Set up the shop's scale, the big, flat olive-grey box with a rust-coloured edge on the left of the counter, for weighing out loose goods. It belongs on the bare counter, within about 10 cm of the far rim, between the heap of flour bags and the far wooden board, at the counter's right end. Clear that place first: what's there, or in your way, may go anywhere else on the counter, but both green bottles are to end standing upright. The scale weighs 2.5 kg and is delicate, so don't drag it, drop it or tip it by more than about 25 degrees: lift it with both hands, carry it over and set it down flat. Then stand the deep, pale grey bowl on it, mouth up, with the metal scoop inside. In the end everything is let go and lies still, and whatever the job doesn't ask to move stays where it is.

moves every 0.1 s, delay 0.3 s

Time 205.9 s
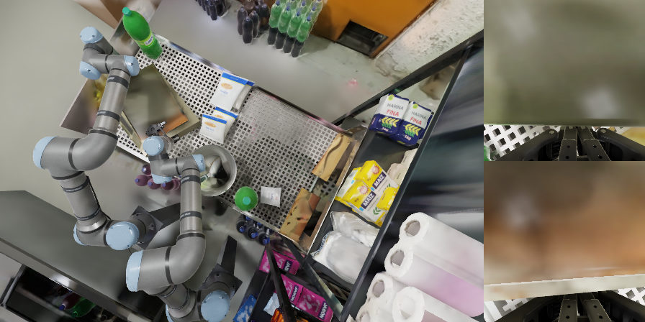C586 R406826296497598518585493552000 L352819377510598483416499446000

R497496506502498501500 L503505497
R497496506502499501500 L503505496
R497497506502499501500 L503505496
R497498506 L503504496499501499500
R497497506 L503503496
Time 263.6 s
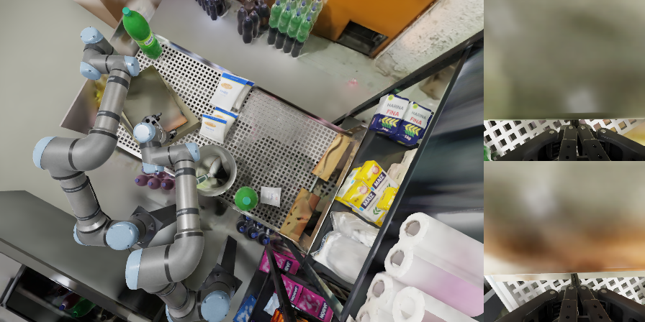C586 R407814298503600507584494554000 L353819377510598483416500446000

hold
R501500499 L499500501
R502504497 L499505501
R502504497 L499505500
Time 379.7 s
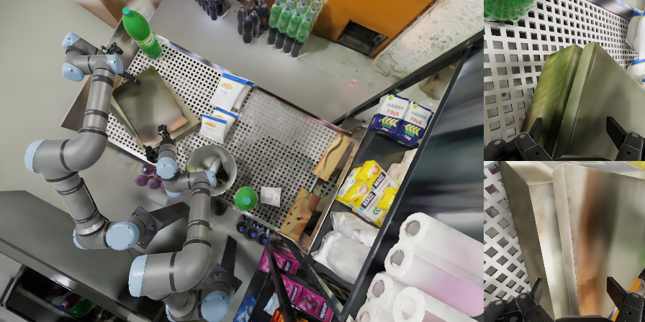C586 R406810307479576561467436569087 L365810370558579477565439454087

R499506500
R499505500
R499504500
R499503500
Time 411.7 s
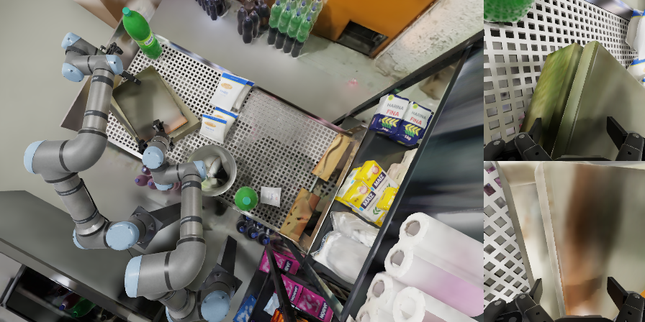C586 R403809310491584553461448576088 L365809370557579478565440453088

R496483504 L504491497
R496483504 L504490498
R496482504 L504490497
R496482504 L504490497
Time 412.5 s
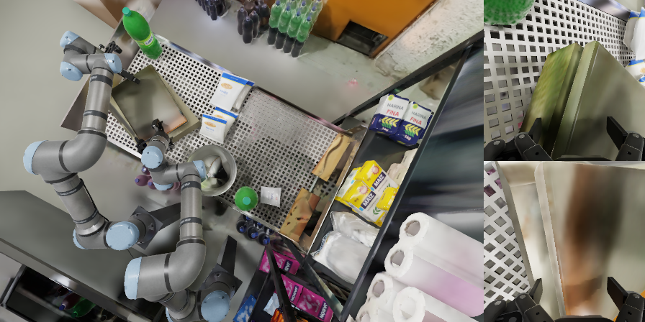C586 R403806310491584553461448576088 L365807370557579478565440454088

R496488504 L504497497
R496489504 L504497497
R496489504 L504497497
R496490504 L504498497
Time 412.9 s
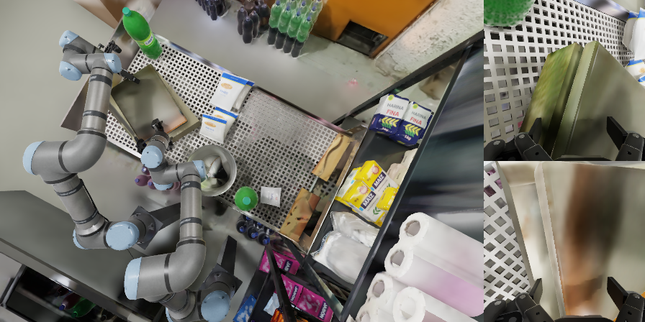C586 R403806310491584553461448576088 L365806370557579478565440453088

R496490504 L504498497
R496490504 L504498497
R496490504 L504498498
R496490504 L504498497
R496490504 L504499497
R496490504 L504499497
R496490504 L504498498
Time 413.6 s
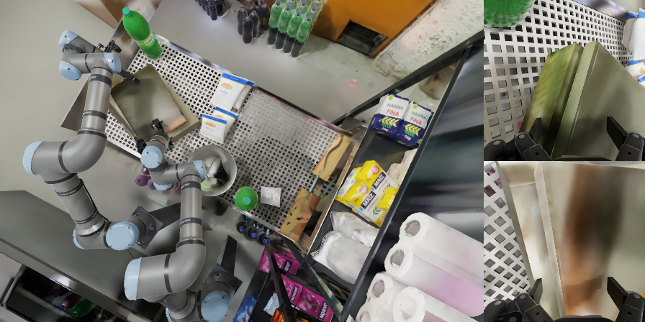C586 R403806310491584553461448576088 L365805370557579478565440453088

R496490504 L504497498
R496490504 L504497498
R496490504 L504498497
R496490504 L504499497
R496490504 L504499497
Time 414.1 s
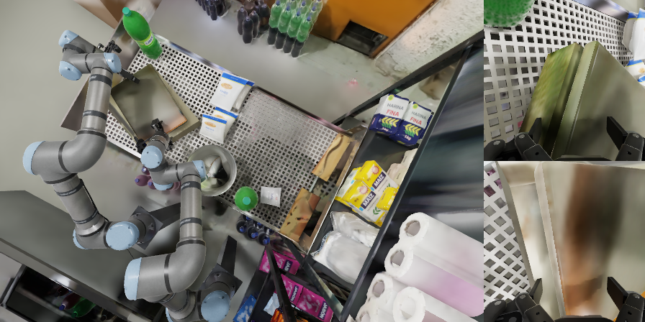C586 R403805310491584553461448576088 L365805370557579478565440453088

R496490504 L504498498
R496490504 L504498498
R497490504 L503498496
R497490504 L501499495
R498490505 L500499494
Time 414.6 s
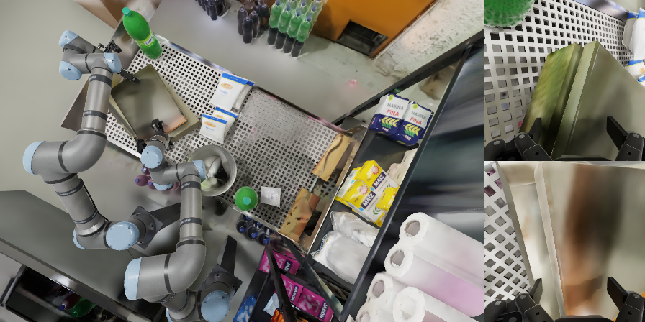C586 R403805310491584553461448576088 L365805370557579478565440453088

R499490505 L498498493
R499490506 L497497492
R499490506 L497497492
R500491506 L497497492
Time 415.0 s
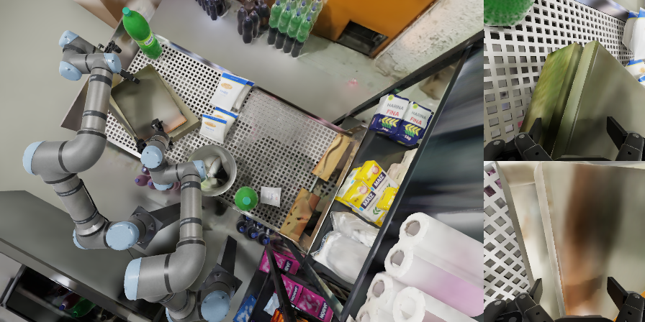C586 R403806310491584553461448576088 L365806370557579478565440453088

R499491506 L497496492
R499491506 L497497492
R499491506 L497497492
R500491506 L497497491
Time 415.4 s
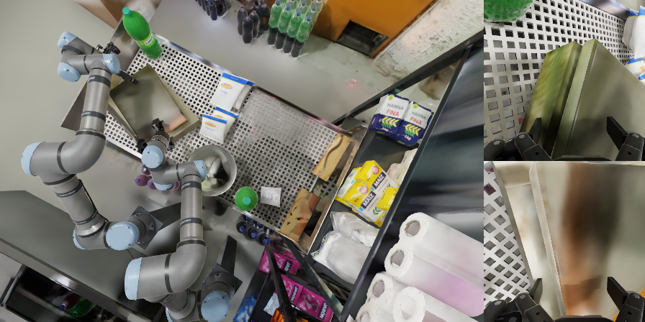C586 R404805311491584553461448576088 L364806368557579478565440453088

R500492506 L498497492
R500492505 L498497491
R499492505 L498497491
R499492504 L499496492
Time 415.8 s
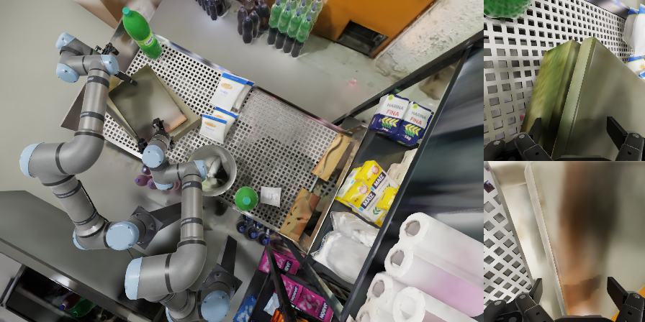C586 R405805311491584553461448576088 L362806367557579478565440454088

R500500500500500500500 L500500500
R500500500 L500500500
R495499500 L499500502
R495500499 L502500507
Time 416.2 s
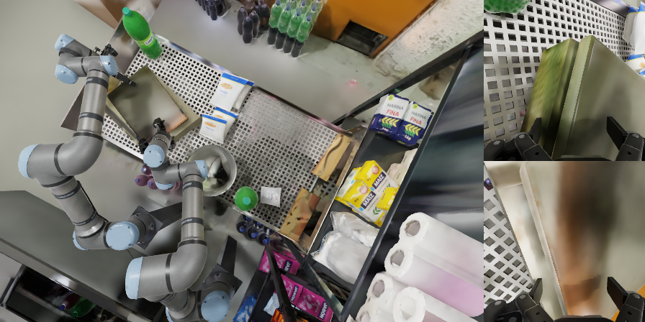C586 R406805311491584553461448576088 L361806366557579478565440454088

R495500499 L502500507
R497500500 L502501506
R497500500 L502501504
R497500500 L501501502
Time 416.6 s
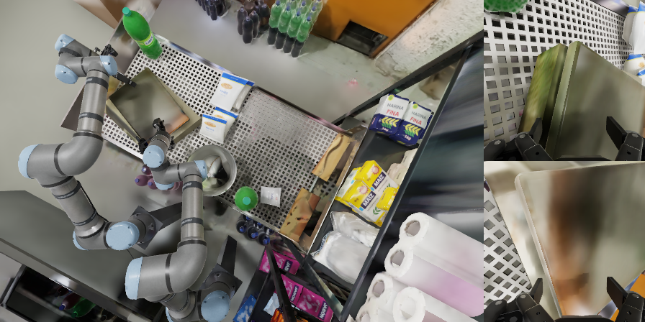C586 R405805311491584554461447576087 L361806365557579477565440454087

R497500500
R498500499
R498500499
R498500499
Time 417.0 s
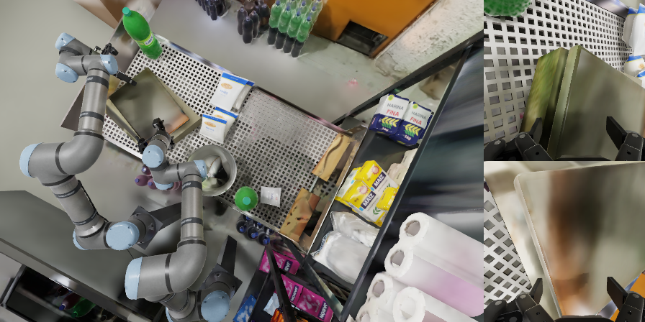C586 R405805311491584554461448576087 L362806367557579477565439454087

R498500499
R499500499 L499500500
R499500498 L499500501
R500500497 L498500502
R500500496 L498500502
R501500496 L497500503
R501499497 L497500502
R501498498 L497500502
R501498499 L498500501
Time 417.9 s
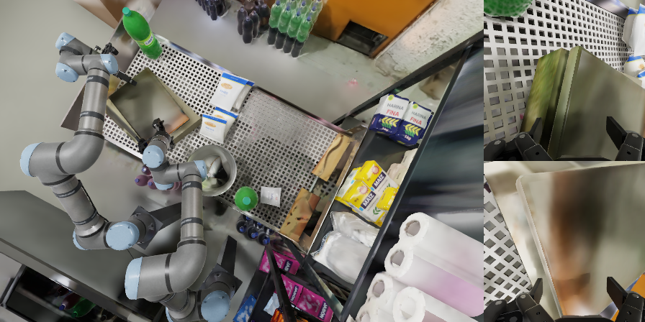C586 R405806311491584553461448576087 L362806367558579477565439454087

R501498499
R501497499
R501498500
R501498500
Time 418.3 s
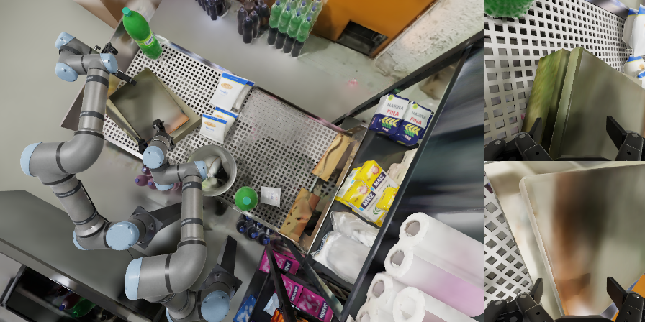C586 R405806310491584553461448576087 L362806368558578477565439454087

hold
hold
hold
hold
hold
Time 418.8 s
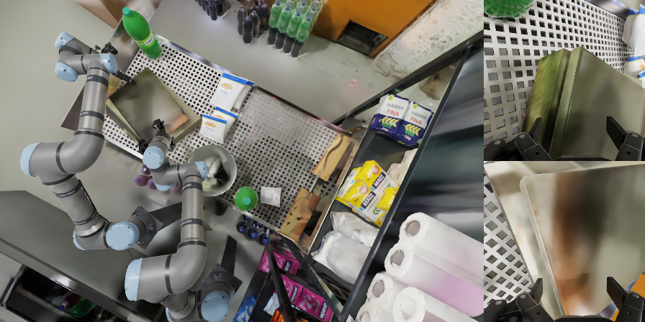C586 R405805310491584554461447576087 L361806368558579477565439454087

R500502500 L500502500
R500503499 L500504499
R500505499 L499505499
R500506498 L499506498
R500506498 L499506498
R500506498 L499506498
R500506499 L500505498
R500506499 L500505498
R500506499 L500505498
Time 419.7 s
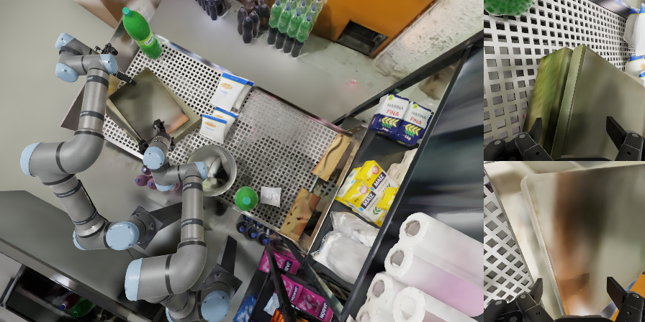C586 R405805310491584554461447575087 L361807367558579477565439454087

R500506499 L500504499
R500506499 L499504499
R500506499 L499503499
R501506498 L499503499
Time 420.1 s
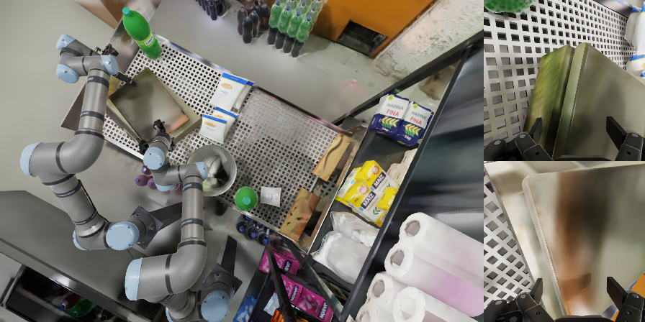C586 R406806310491584554461447575087 L361808367558579477565439454087

R501506498 L500502499
R501507498
R501507498
R501507499
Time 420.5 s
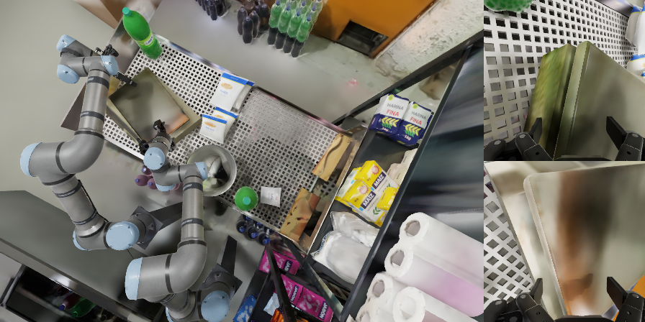C586 R406807309491584554461447575087 L361809367558579477565439454087

R500507499
R500506499
R500505499
R500504499
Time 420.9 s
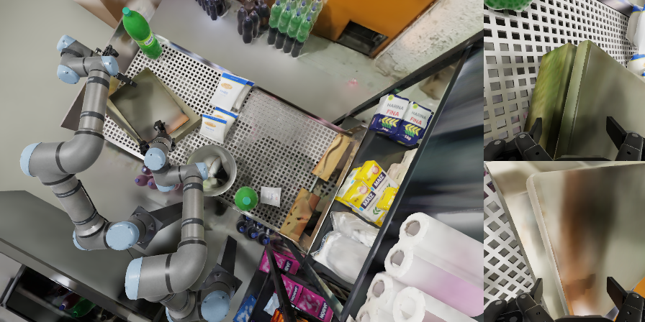C586 R406808309491584554461447575087 L361809367558579477565439454087

R500503499
R500503499
hold
hold
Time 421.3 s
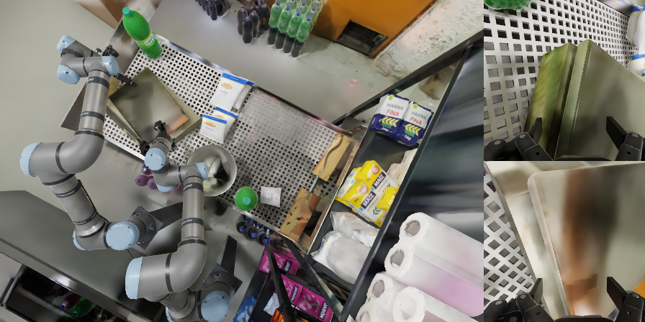C586 R406808309491584554461447575087 L361809367558579477565439454087

hold
hold
hold
hold
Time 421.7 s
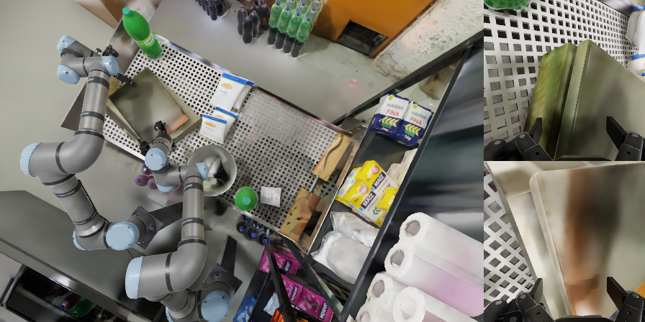C586 R406809309491584554461448576087 L361809367558579477565439454087

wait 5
R500500501 L500501500
R499501501 L500502499
R499502502 L501503499
R499503502 L501504499
R499504502 L501505498
R499503502 L501504498
R499503501 L501503499
R499502501 L500502499
hold
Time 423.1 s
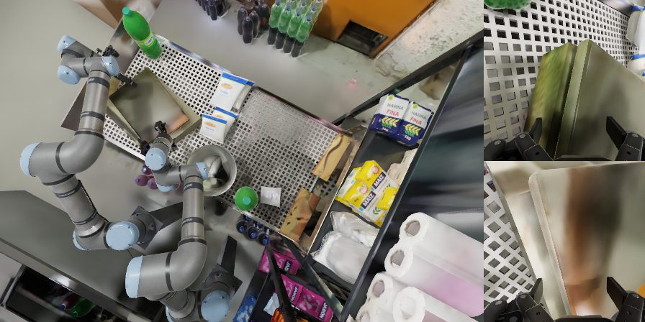C586 R406810309491584553461448576087 L361810367558579477565439454087

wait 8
R500499500 L501500500
R500499501 L501500499
hold
R499499502 L502500498
L502500498
L502500499
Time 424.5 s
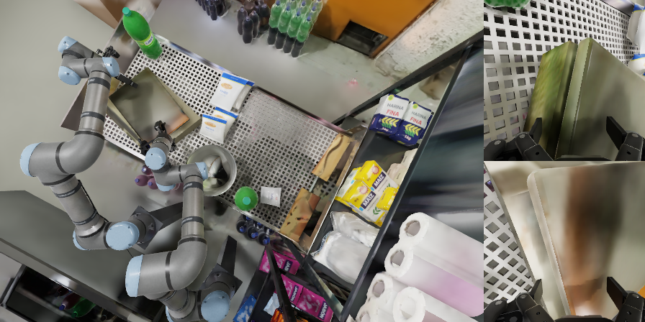C586 R405810309491584554461447576087 L361810366558579477565439454087

L502500499
R499500501 L502500499
L502500499
L502500499
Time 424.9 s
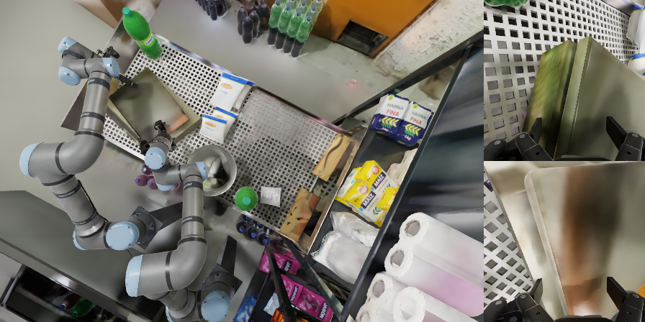C586 R405810310491584554461447576087 L361810366558579477565439454087

R498499501 L502500499
R498499501
R498499501
R498499501
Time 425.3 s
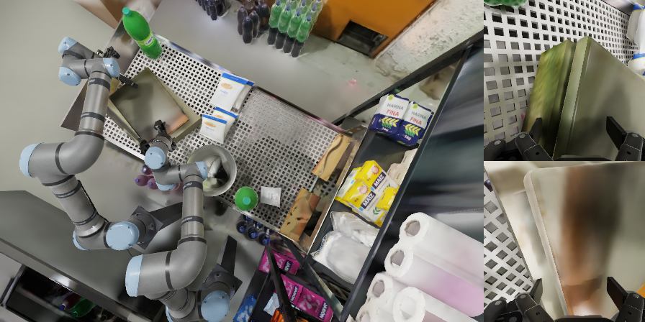C586 R405810310491584553461448576088 L362810366557579477565439454087

R498499500
hold
R498499500
R498499500
R498499500
R498499500
R498499500
R498499500
R498499500
R498499500
R498499500
R498498501
R498498501 L502500499
R498498501 L502500499
R497497501 L502501499
R497497501 L503501499
R497497502 L503501499
R497496502 L503501499
R497496502 L503500499
R497496501 L503500498
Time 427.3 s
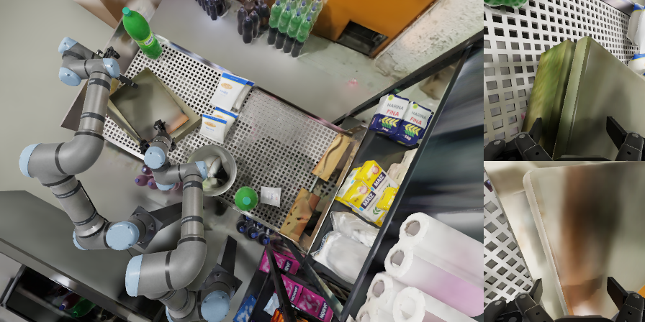C586 R405810310491584553461448576088 L362810366557579478565440454088

R497496501 L502500498
R497496501 L502500498
R497496501 L502500498
R497496501 L502500498
R497496501 L502500498
R497496501 L502500498
R497496501 L502500498
R497496501 L502500498
R497496501 L502500498
R497496501 L502500498
R497496502 L503501498
R496496502 L503501498
R496496502 L503501498
R496496502 L503501498
R496496502 L503501498
R496496502 L503501498
R496496502 L503501498
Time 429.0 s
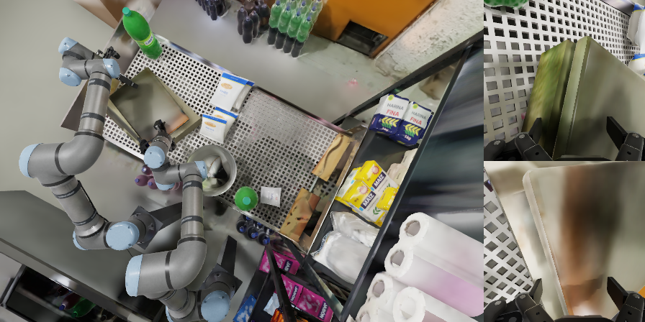C586 R405810310492585553461449576088 L362810366557579478565440453088

R496496502 L503501498
R496496502 L503501498
R496496502 L503501498
R496496502 L503501498
R496496502 L503501498
R496496502 L503501498
R496496502 L503501498
R496496502 L503501498
R496495502 L503501498
R496495502 L504501497
R496495502 L504501497
R496495502 L504501497
R496495502 L504501497
R496495502 L504501497
R496495502 L504501497
R496495502 L504501497
R496495502 L504501497
R496495502 L504501497
R496495502 L504501497
R496495502 L504501497
R496495502 L504501497
R496495502 L504501497
R496495502 L504501497
R496495502 L504501497
R495495502 L504501497
R495495502 L504501497
R495495502 L504501497
R495495502 L504501497
R495495502 L504501497
R495495502 L504501497
R495495502 L504501497
R495495502 L504501497
R495495502 L504501497
R495495502 L504501497
R495495502 L504501497
R495495502 L504501497
R495495502 L504501497
R495495502 L504501497
R495494503 L505501497
R495494503 L505501496
R495494503 L505501496
R495494503 L505501496
R495494503 L505501496
R495494503 L505501496
R495494503 L505501496
R495494503 L505501496
R495494503 L505501496
R495494503 L505501496
R495494503 L505501496
R495494503 L505501496
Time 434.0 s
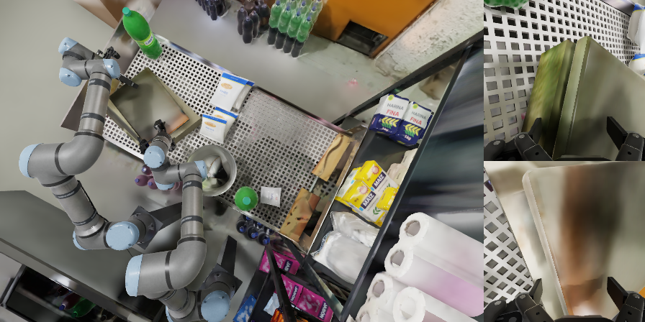C586 R405810310492585552461449577088 L362810366557579478565440453088

R495494503 L505501497
R495494503 L505501497
R495494503 L505501497
R495494503 L505501497
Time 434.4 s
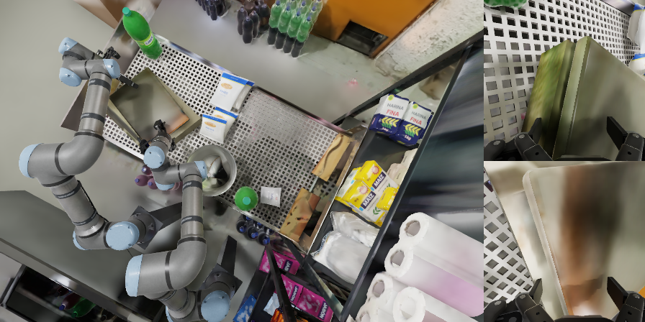C586 R405810310492585552461449577088 L362810365557579478565440453088

R495494503 L504501497
R494494503 L505501496
R494494504 L505502496
R494494504 L505502496
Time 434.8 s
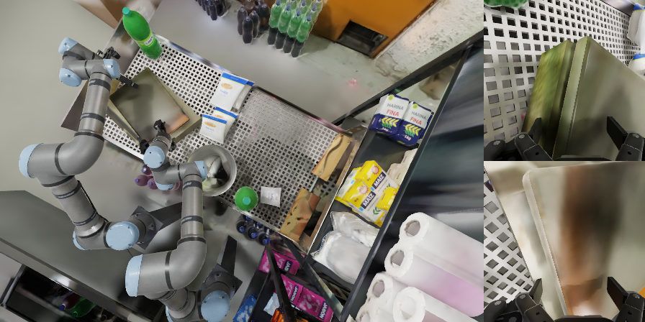C586 R405810310492585552461449577088 L362810365557579478565440453088

R494494504 L505502496
R494494504 L505502496
R494494504 L505501496
R494494504 L505502496
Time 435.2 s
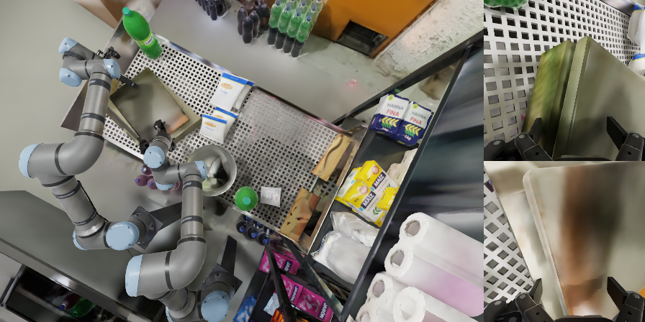C586 R405810310492585552461449577088 L362810366557579478565440453088

R494494504 L505502496
R494494504 L505501496
R494494504 L505501496
R494494504 L505501496
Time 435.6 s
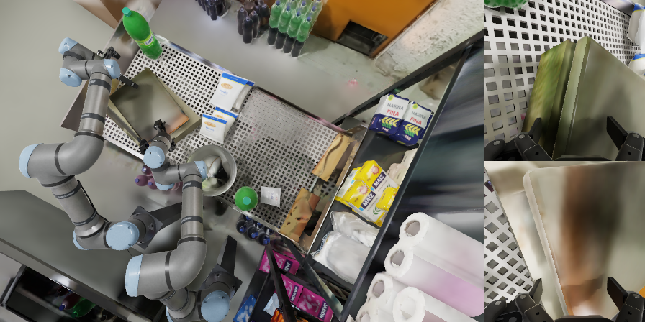C586 R405810310492585552461449577088 L362810366557579479565440453088

R494494504 L505502495
R494494504 L505502496
R495494504 L505502496
R495494504 L505501496
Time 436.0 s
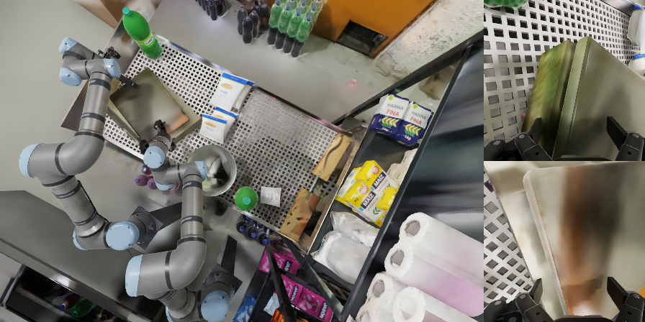C586 R405810310492585553461449577088 L362810366557579478565440453088

R495494504 L505501496
R494494504 L505502496
R495494504 L504502496
R495494504 L504502496
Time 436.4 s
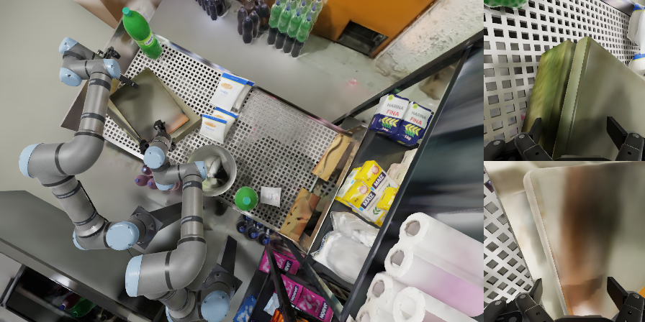C586 R405810310492585553461449576088 L362810366557579478565440453088

R495494504 L504502496
R495494504 L504501496
R495494505 L504502496
R495494505 L504502496
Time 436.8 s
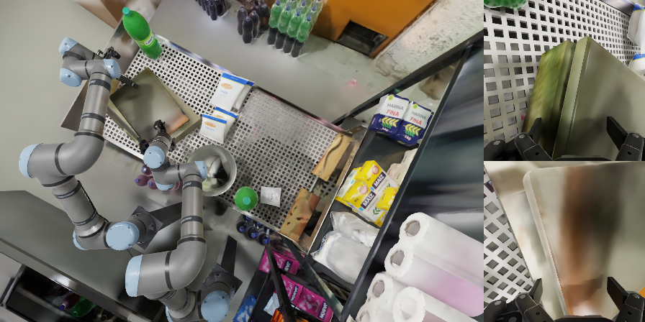C586 R405810310492585552461449577088 L362810365557579478565440453088

R495494505 L504502496
R495494504 L504502496
R494494505 L504501496
R494494505 L504502496
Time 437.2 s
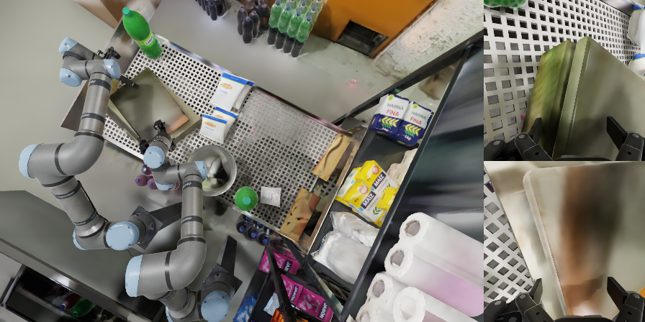C586 R405810310492585552461449577088 L362810365557579479565440453088

R494494505 L504502496
R495494504 L504502496
R494494504 L504502496
R494494505 L504502497
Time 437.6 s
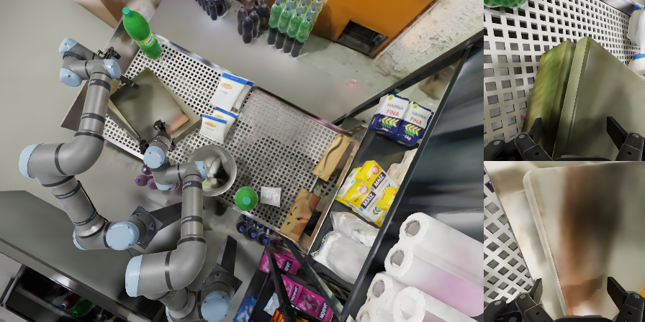C586 R405810310492585552461449577088 L362810365557579479565440453088

R495494506 L504502497
R495494505 L504502497
R494494505 L504502497
R494494505 L504502497
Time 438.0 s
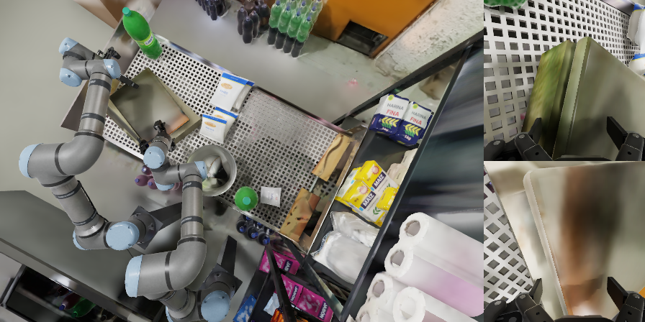C586 R405810309492585552461449577088 L362810365557579478565440453088

R495494505 L504501497
R494494505 L504502496
R494493505 L505502496
R494494505 L505502496
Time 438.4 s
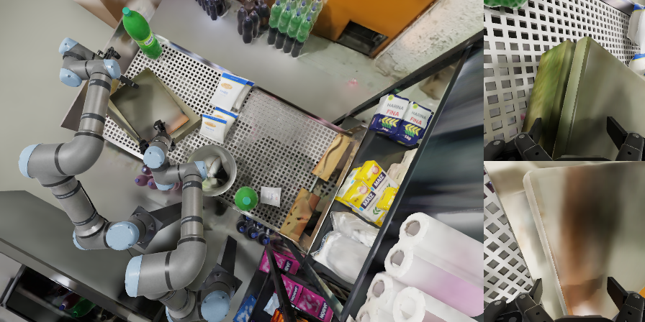C586 R405810310492585552461449577088 L362810365557579478565440453088

R494494505 L505502496
R494494505 L505502496
R494493505 L505502496
R494494505 L505502496
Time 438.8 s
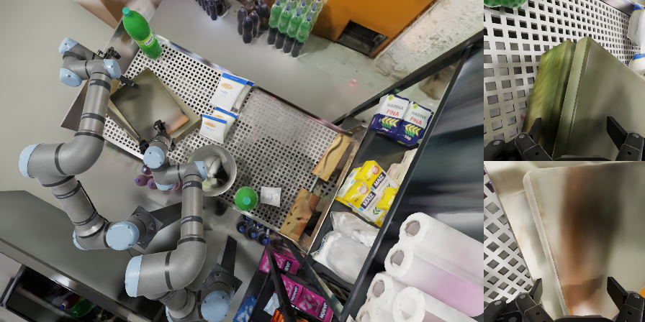C586 R405810310492585552461449577088 L362810365557579479565440453088

R494494506 L504502496
R494494506 L504502496
R494494505 L504502496
R494494505 L504502496
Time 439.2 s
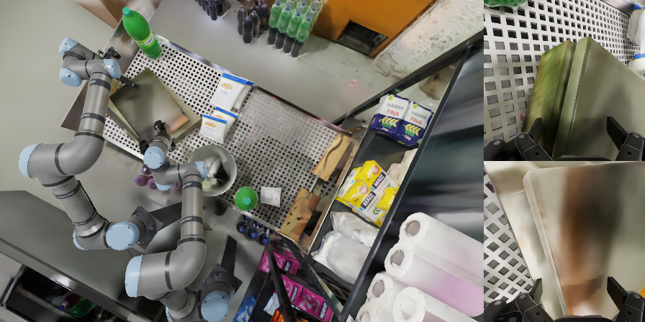C586 R405810310492585552461449577088 L362810365557579478565440453088

R494494506 L504502496
R494494506 L504502497
R494494505 L504502496
R494494505 L504502496
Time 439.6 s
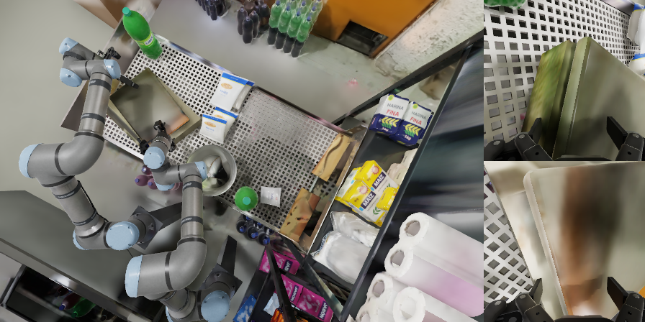C586 R405810309492585552461449577088 L362810365557579478565440453088

R494494506 L504502496
R494494506 L504502496
R494494506 L504502496
R494494505 L504502496
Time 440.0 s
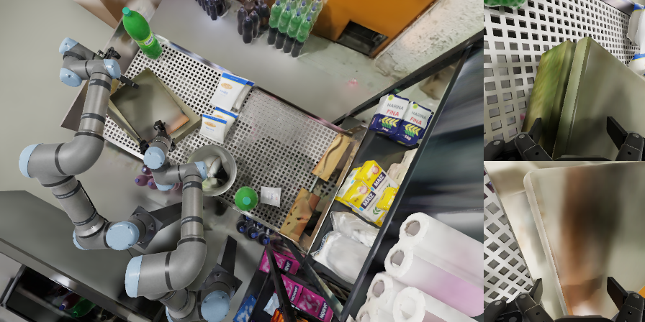C586 R405810309492585553461449576088 L362810365557579478565440453088

R493494506 L504502496
R493494506 L504502496
R493494506 L504502496
R493494506 L504502496
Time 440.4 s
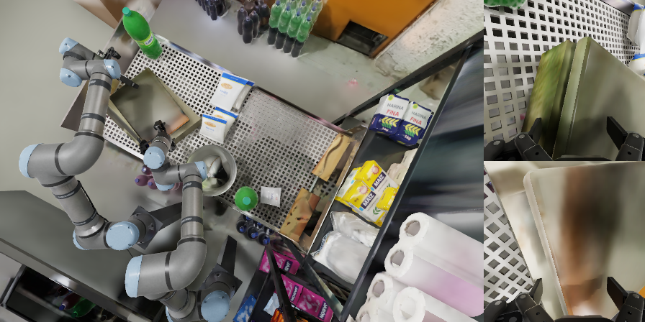C586 R405810309492585552461449577088 L362810365557579478565440453088

R493494506 L504502497
R494494506 L504502496
R493494505 L504502496
R493494506 L504502496
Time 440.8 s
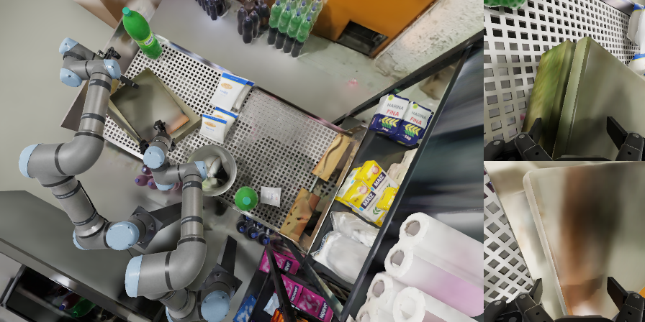C586 R405810310492585552461449577088 L362810365557579479565440453088

R493494506 L504502496
R493494505 L504502496
R493494506 L504502496
R493494507 L503502497
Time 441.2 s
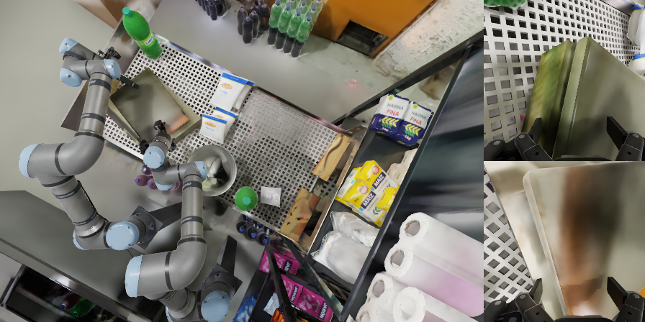C586 R405810309492585552461449577088 L362810365557579478565440453088

R493494507 L503502497
R494494505 L504502495
R495494504 L505502495
R495494504 L505502494
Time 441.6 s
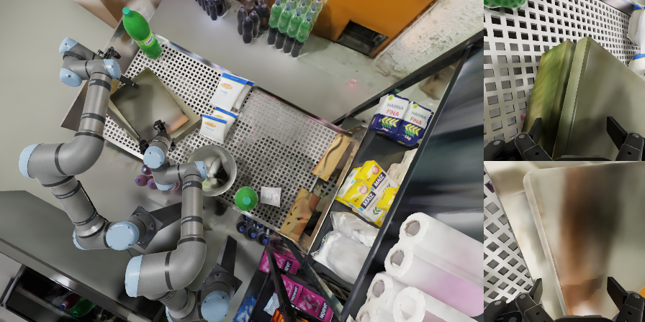C586 R405810310492585552461449577088 L362810366557579479565441453088

R495494504 L505502495
R495494504 L505502495
R495494504 L505502495
R495494504 L505502495
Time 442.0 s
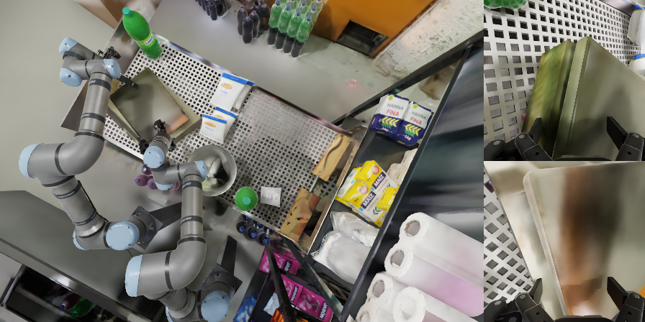C586 R405810310492585552461449577088 L362810366557579479565441453088

R495494504 L505502495
R495494504 L505502495
R495494504 L505502495
R495494505 L505502495
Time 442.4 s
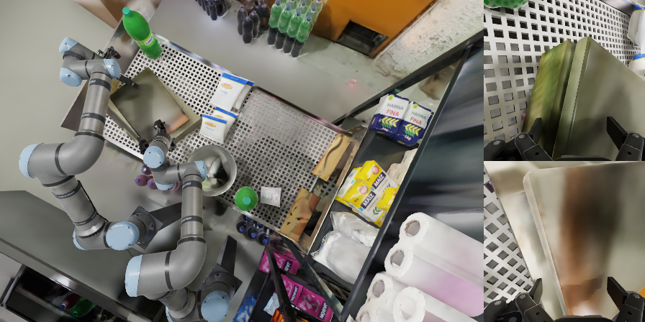C586 R405810310492585552461449577088 L362810366557579478565440453088

R495494505 L505502495
R495494505 L505502495
R495494505 L505502495
R494494505 L505502495
